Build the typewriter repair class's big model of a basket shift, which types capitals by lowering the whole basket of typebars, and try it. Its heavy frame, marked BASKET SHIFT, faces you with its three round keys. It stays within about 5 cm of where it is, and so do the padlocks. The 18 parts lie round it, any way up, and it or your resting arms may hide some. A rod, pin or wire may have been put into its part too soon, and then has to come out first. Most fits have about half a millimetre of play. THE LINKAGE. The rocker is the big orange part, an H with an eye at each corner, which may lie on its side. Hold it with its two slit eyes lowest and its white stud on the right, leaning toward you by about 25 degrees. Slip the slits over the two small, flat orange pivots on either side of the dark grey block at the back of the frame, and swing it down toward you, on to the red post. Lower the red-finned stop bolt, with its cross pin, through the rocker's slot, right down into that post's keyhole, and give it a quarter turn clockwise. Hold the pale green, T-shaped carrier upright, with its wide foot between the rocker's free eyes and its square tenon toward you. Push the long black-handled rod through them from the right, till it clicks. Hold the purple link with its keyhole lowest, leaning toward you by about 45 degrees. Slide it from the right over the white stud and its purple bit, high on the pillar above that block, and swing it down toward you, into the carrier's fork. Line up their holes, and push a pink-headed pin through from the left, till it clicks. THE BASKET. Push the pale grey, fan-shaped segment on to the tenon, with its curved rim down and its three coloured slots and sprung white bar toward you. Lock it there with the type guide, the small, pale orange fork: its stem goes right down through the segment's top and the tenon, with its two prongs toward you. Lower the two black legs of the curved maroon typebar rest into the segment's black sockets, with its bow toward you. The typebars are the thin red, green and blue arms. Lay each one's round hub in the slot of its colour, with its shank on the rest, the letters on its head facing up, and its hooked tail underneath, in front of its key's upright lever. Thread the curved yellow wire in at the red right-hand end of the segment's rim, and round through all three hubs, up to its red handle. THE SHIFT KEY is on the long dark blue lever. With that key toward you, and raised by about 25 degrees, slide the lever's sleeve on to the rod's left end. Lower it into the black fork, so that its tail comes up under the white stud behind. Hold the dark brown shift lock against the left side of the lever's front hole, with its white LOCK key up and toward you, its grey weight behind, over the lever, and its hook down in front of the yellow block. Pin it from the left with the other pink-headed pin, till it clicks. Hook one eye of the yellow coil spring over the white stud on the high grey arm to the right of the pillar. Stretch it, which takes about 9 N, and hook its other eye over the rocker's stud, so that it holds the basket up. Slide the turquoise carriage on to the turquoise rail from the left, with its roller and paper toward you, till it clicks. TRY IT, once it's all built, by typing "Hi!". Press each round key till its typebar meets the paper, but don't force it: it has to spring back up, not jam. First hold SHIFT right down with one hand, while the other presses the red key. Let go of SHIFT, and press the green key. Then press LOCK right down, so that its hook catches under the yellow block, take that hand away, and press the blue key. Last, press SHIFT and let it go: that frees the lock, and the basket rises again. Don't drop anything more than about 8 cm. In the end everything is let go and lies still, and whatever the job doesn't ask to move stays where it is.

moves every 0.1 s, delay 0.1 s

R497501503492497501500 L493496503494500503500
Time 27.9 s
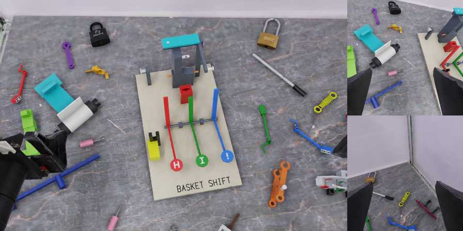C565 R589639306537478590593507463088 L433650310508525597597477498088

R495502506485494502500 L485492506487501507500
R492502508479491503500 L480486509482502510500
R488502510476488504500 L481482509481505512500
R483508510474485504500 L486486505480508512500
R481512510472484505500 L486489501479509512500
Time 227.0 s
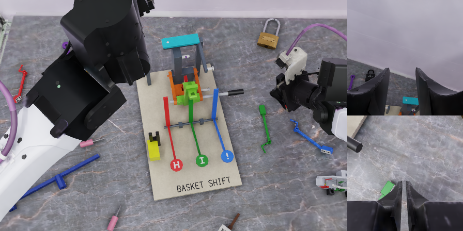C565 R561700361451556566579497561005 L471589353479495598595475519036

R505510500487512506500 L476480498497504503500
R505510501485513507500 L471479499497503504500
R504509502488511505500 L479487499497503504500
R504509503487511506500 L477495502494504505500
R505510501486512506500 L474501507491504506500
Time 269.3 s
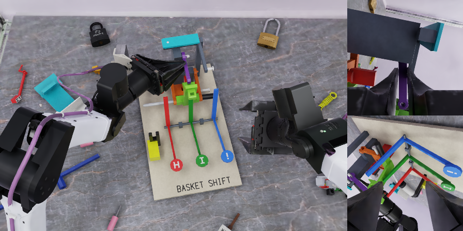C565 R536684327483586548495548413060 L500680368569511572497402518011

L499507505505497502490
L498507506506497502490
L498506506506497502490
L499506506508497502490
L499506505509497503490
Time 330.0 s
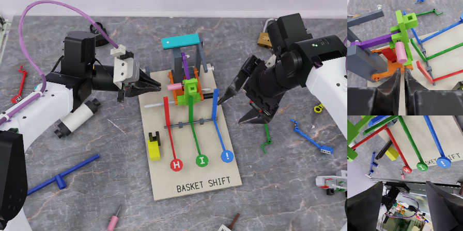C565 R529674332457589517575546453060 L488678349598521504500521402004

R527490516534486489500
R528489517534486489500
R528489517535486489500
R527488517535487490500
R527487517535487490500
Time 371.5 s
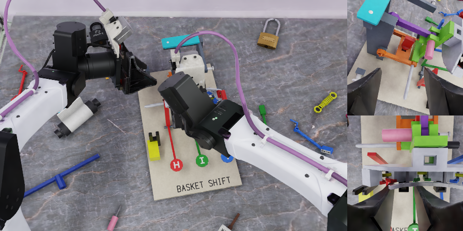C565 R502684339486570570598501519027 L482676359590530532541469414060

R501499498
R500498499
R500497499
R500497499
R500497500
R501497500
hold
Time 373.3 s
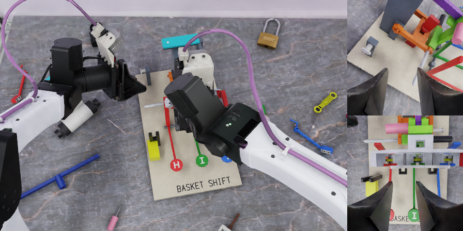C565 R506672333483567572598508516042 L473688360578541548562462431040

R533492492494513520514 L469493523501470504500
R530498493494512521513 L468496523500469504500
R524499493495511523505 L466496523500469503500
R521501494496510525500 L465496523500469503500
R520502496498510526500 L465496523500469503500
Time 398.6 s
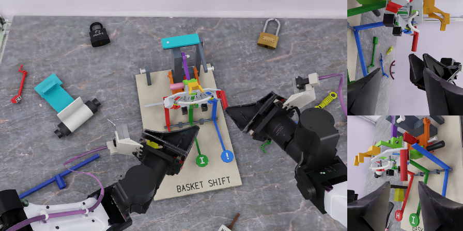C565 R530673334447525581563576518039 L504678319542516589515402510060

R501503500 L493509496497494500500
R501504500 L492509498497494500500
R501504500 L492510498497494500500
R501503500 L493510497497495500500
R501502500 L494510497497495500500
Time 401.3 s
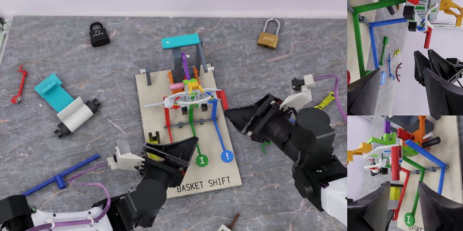C565 R530679334448530580564575514039 L503683316535520591516402516060

R492485513507500502500
R491483514507500502500
R490481513507499503500
R489481513507499503500
R489482513507500503500
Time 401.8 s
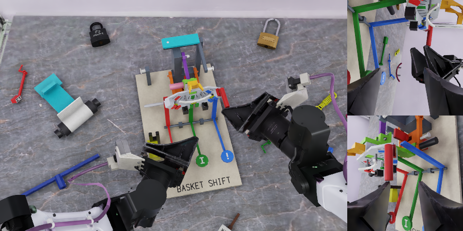C565 R529681336447531579564575514039 L503683316535520591516402516060

R489480514507500503500
R489479515507500503500
R491478517508501503500
R491478516508501503500
R492477515508501503500
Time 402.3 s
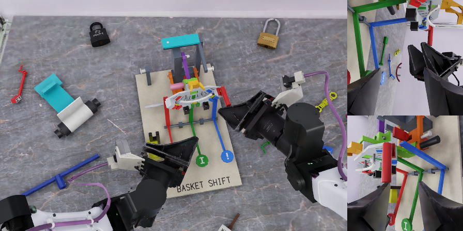C565 R527683337446532578565575514039 L503683316535520591516402516060

R494475514509501503500
R495474514509502503500
R495474513509502503500
R495474513509502503500
R496475513509502503500
R498476512508502503500
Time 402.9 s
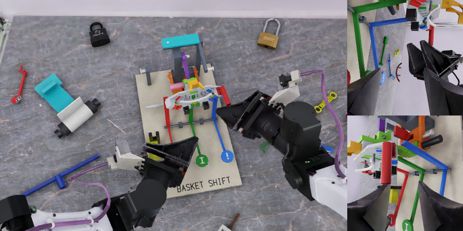C565 R525682337445531578564575515039 L503683316535520591516402516060

R500478512508503503500
R500486507505501502500
hold
R500506496
R499507495497499499500
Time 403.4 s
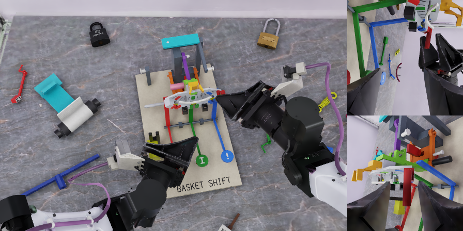C565 R525675342447522582563575520039 L503683316535520591516402516060

R499507496497499499500
R500507496497499499500
R501507497
R500507496
R499506496
R499505497
R500503498
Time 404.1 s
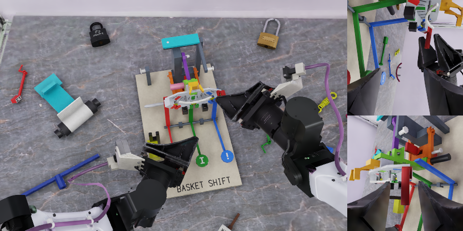C565 R525676341447524581563575519039 L503683316535520591516402516060

R500502498
R500502498
R500501498
hold
hold
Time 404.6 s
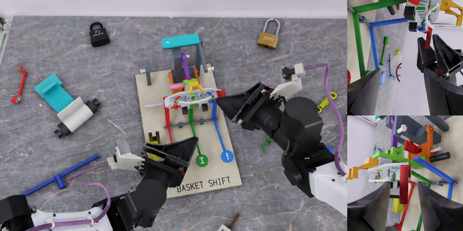C565 R525677341447525581563575519039 L503683316535520591516403516060

hold
R500499499501500500461
R500498500501500501461
R500497500501500501476
R500497501501500500491
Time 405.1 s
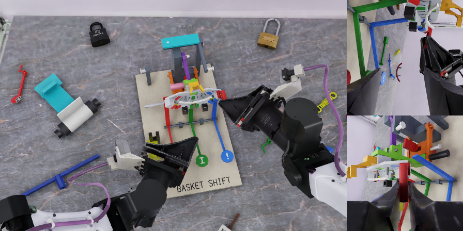C565 R525677340447525581563575518010 L503683316535520591516403516060

R500497500501500500491
R499497500501500500491
R500497500
R500497501
R501497501
R500497501
R500497500
R500497500
R500497501
R500498501
R500498501
R500498501
R500498501
R500498501
R500498501
R500498501
R500498501
R500498501
R500498501
R500498501
R500498501
R499498500
R499498500
R500496501501500497491
R502494502502501494491
R503493502502502491491
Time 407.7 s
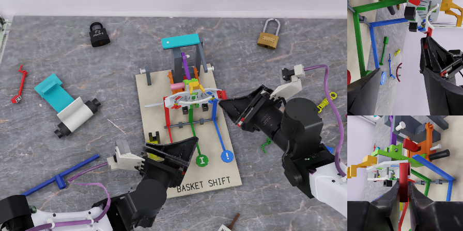C565 R525677340447526581564575518010 L503683316535520591516403516060

R504491502503502488491
R505491502504502487491
R507491503504502485491
R508492503504502485491
R508491502504503484491
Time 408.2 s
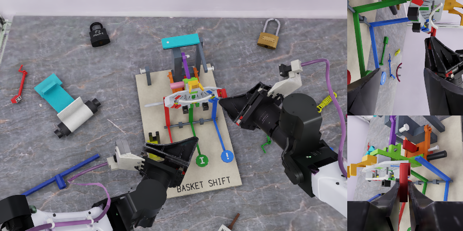C565 R525674340450530581571568519010 L503683316535520591516403516060

R508492502504503484491
R509492502503503483491
R510491502503503483491
R510491502503503483491
R509491502504503484491
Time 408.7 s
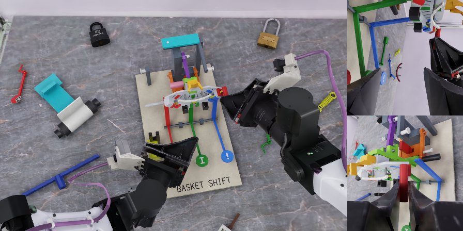C565 R525671340455535582580557520010 L503683316535520591516403516060

R509492502503503483491
R510491501504503483491
R510490501504503482491
R508491501503503487491
R508495501502503489491
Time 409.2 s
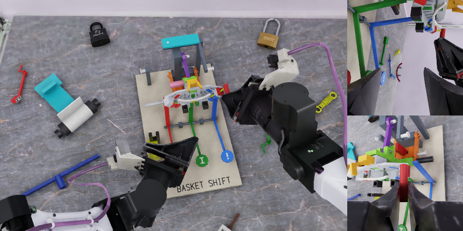C565 R526669340460538584587546520010 L503683316535520591516403516060

R508496501502502491491
R508497501502502493491
R508497501502502494491
R508497501501502494491
R507497501501502494491
R507497501501502494491
R507495502499502495491
R506493503497502497491
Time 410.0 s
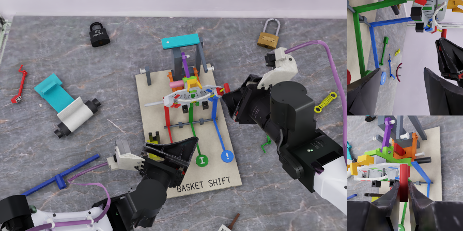C565 R526668340462539584588544520010 L503683316535520591516403516060

R504490503496502496491
R500489502497501495491
R499492501497501496491
R500494501499501492491
R500493501500501489491
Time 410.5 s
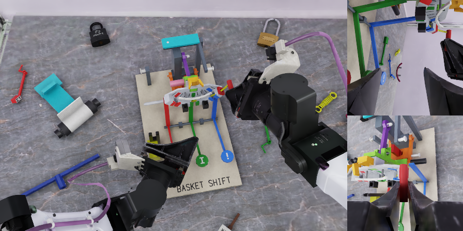C565 R528665341466543584590539517010 L503683316535520591516403516060

R499491501502501486491
R499491501502501484491
R499491501502501484491
R499491502502501483491
R499491501502501483491
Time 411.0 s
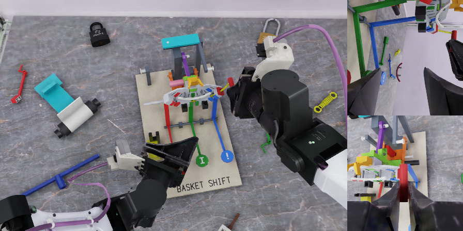C565 R528661340473545585596523518010 L503683316535520591516403516060

R499491501502502483491
R499491501503502483491
R499492501503502482491
R498492501503502482491
R498492501502502482491
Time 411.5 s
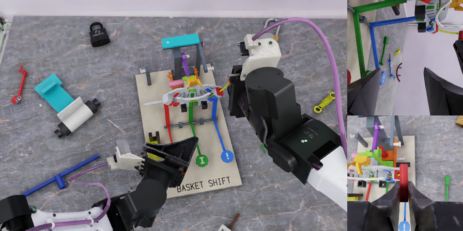C565 R527658340482545587598504518010 L503683316535520591516403516060

R497493501502502482491
R497493501502502482491
R497493501503502482491
R497493500503503482491
R496494500502503482491
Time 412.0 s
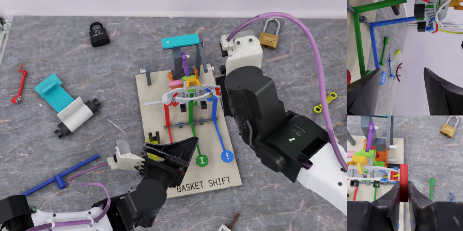C565 R525654340491544589597484518010 L503683316535520591516403516060

R496494500502503482491
R497496501502503486491
R499499501501502491491
R500501501500502494491
R500501502500502496491
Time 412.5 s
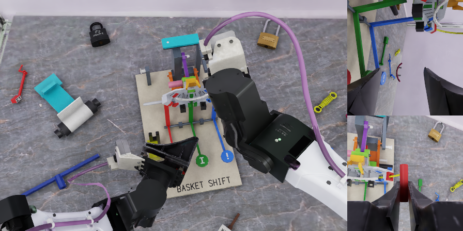C565 R524652339497543590594471517010 L503683316535520591516403516060

R500501502500502496491
R500501502500502497491
R500501502500502497491
hold
hold
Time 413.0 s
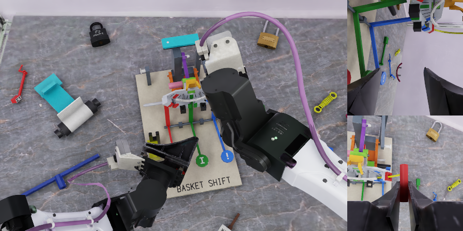C565 R524653339499544590593468516010 L503683316535520591516403516060

R500498501
R500498501
R499498501
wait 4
R497497500501500497491
R496494499502501492491
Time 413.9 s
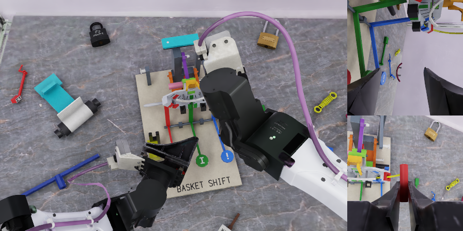C565 R524653339500543590593467516010 L503683316535520591516403516060

R496495499502501492491
R496495498503501490491
R497496498503501488491
R497496499502501490491
R497496499502501488491
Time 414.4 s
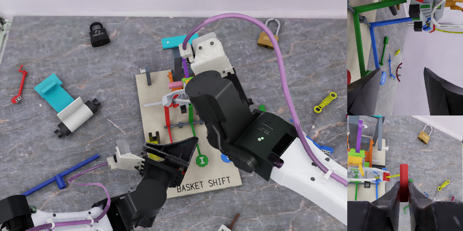C565 R522650339506540592588455514010 L503683316535520591516403516060

R497496498502501487491
R498496498502501490491
R498497498502502488491
R497496497502501486491
R498497497502501487491
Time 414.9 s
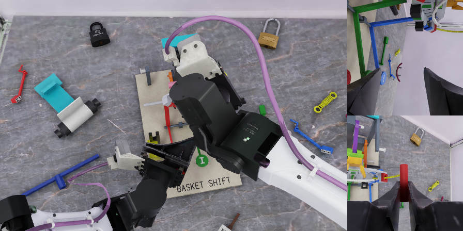C565 R520649339512536592584446511010 L503683316535520591516403516060

R496497496502500485491
R494497495502500484491
R494497495501499485491
R493497495501499484491
R490496494501499483491
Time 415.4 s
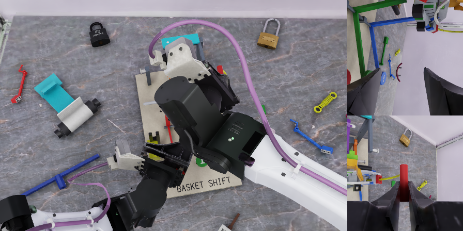C565 R519648339519532593576436507011 L503683316535520591516403516060

R490496493501498485491
R488495492501498484490
R486494491501497485490
R486493491501497486490
R483493490502497485490
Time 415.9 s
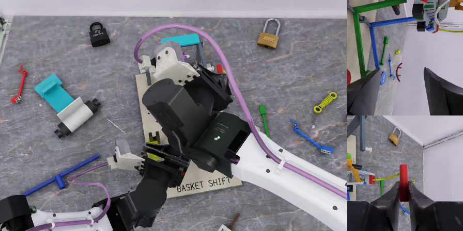C565 R519647340526527593565424504011 L503683316535520591516403516060

R481492489502496485490
R480492489502496487490
R500500500500500500490
R500500500500500500490
hold
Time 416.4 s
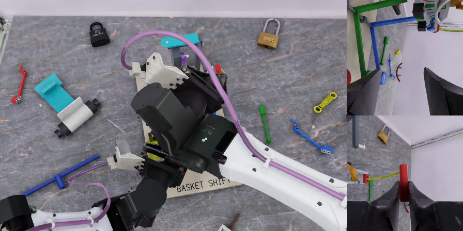C565 R519647340531524592556417503011 L503683316535520591516403516060

R496499497
R496499497
R495496497
R494493496
R496491497
R497488497
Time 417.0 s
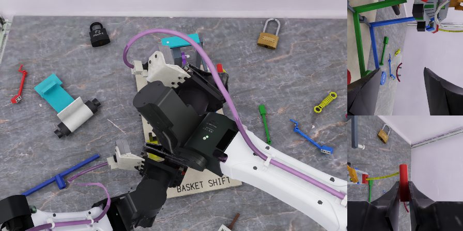C565 R519647340531524592556417503011 L503683316535520591516403516060

R498488497
R495487496
R492485495
R492485495
R491484494502498502490
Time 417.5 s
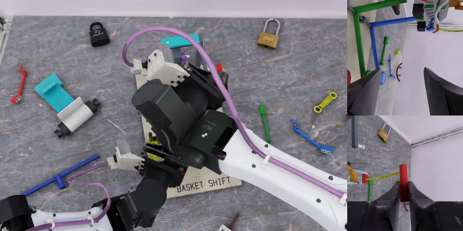C565 R518647341531525592556417504011 L503683316535520591516403516060

R490482493502498502490
R488481493502498502490
R486479492503497502490
R486478491503497503490
R485478490504497503490
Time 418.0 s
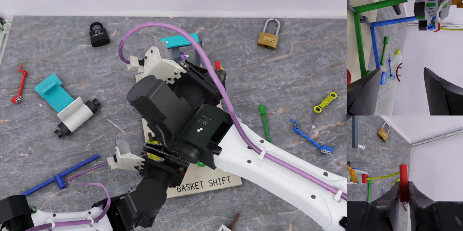C565 R518647341532526591554416505011 L503683316535520591516403516060

R483476490504497504490
R482476489504497504490
R481475489505497504490
R481475489505498505490
R481475489506498506490
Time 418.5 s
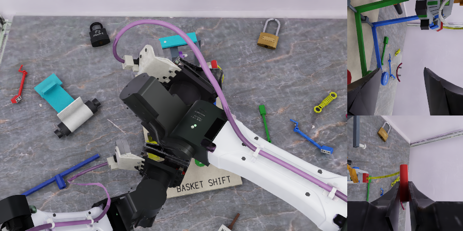C565 R515645341532528591552415508011 L503683316535520591516403516060

R480475489506498506490
R480476488507498507490
R480475488507498507490
R500500500500500500490
R500500500
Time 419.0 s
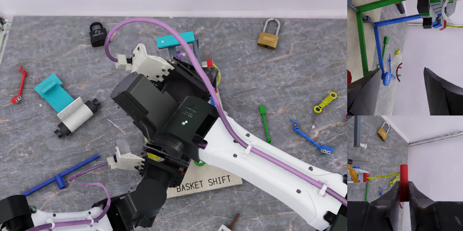C565 R513644341533528590550414508011 L503683316535520591516403516060

hold
R497498497
R495497496
R494496496
R494496496
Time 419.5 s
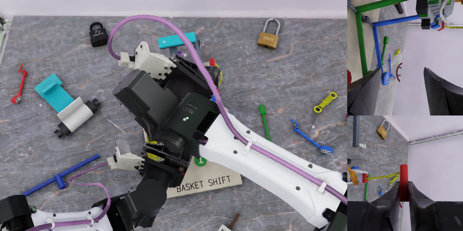C565 R515645342534529589550414509011 L503683316535520591516403516060

R497497496
R499498496
R502499496
R503499495502498501490
R502498494502497502490
R501496493503496503490
R501496493502496503490
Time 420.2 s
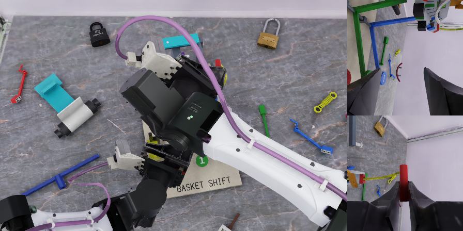C565 R518647343536529589549413508011 L503683316535520591516403516060

R502496494502496503490
R504497494502497502490
R507498494501497502490
R506497495501498502490
R505497495
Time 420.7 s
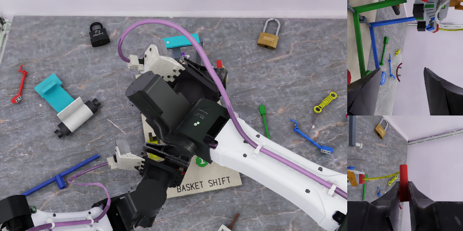C565 R518647342534528590550414508011 L503683316535520591516403516060

R505497495
R505497495
R505497495
R505497495
R505497495
R504497496
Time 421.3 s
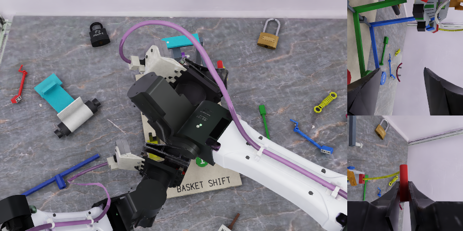C565 R519647342533528590551414508011 L503683316535520591516403516060

R503498497
R503498498
R503498498
R502498499
R503498496501500499490
R504497494
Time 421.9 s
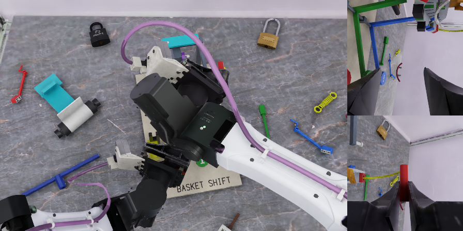C565 R519647341532528590552415508011 L503683316535520591516403516060

R506497492503500499490
R506496492503500498490
R507495492503500498490
R508495492503501496490
R507494493502501496490
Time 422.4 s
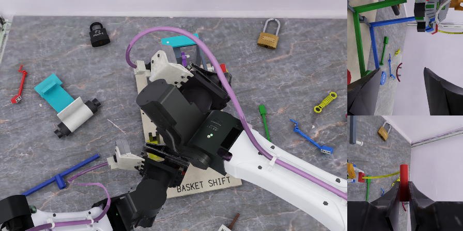C565 R520647340530526592555417506011 L503683316535520591516403516060

R507494494501501495490
R506494496501502495490
R506494496500502495490
R506494496500502495490
R506494496500502495490
R506494496501502495490
R506494496501502495490
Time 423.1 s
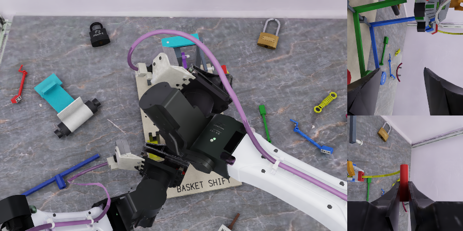C565 R521647339529526592555417506011 L503683316535520591516403516060

R505495497501502495490
R505496497500502496490
R502499498
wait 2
R501503498501498499490
R500506498502496500490
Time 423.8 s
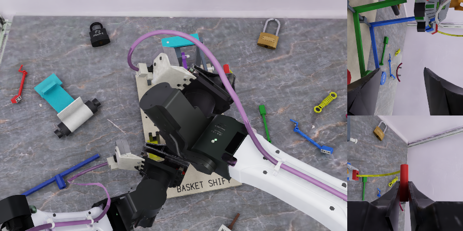C565 R522646338531524592553415505011 L503683316535520591516403516060

R500506499502496500490
R498508500502495500490
R496510502501493500490
R496513502502492502490
R494515503502491502490
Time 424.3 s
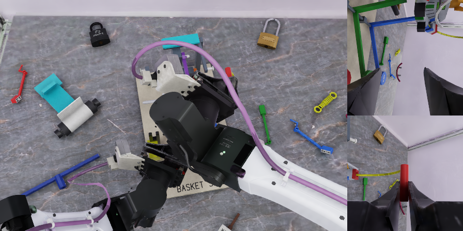C565 R523646336527520594555417502011 L503683316535520591516403516060

R493514504500492501490
R491513506499493500490
R490512507498494499490
R491513507498495500490
R491513506498495500490
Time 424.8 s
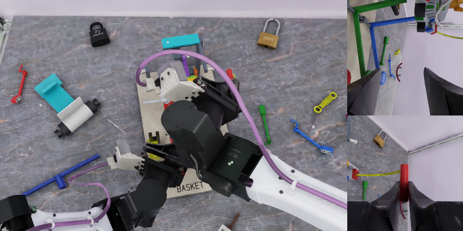C565 R523646336523517596555416502011 L503683316535520591516403516060

R492513506497495501490
R492512506497496501490
R493510506498497502490
R494509505498497502490
R494509505499498502490
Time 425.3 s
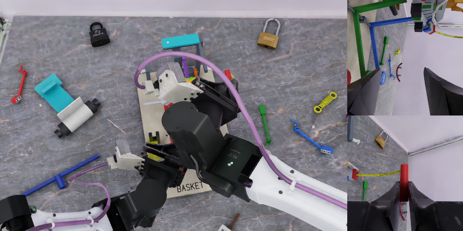C565 R523648336521518596554416504011 L503683316535520591516403516060

R494508504
R495507503
R496505502
R497503502
R498501501
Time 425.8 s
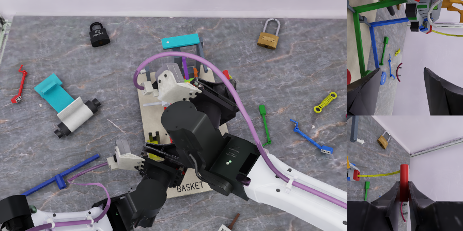C565 R522649337520519596554416505011 L503683316535520591516403516060

R499502501
hold
hold
hold
hold
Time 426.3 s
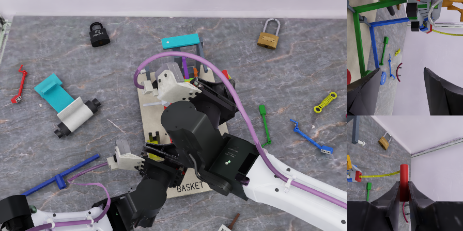C565 R522649337520519596555417505011 L503683316535520591516403516060

R502502502500500498490
R503503504500500496490
R503503504500500495490
R500500502500500491490
R498498500500500489490
R498497499500500489490
